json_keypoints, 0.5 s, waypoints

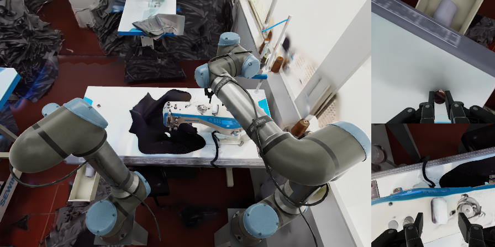R 503 -155 289, -20 4 -98, 20 98 0, 57. L 414 576 16, 0 0 -100, -50 87 0, 20. Camera -128 -1 1083, 54 -1 -84, 1 -100 2
{"right": {"points": [527.0, -159.7, 406.4, 495.1, -192.3, 289.0, 510.6, -116.9, 289.0]}, "left": {"points": [414.1, 575.3, 135.6, 403.8, 592.8, 15.7, 423.5, 558.2, 15.5]}}

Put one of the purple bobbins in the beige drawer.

{"right": {"points": [526.7, -159.6, 406.2, 495.0, -192.1, 288.8, 510.3, -117.4, 288.7]}, "left": {"points": [413.4, 574.9, 163.1, 407.9, 583.7, 43.1, 417.8, 566.3, 43.0]}}
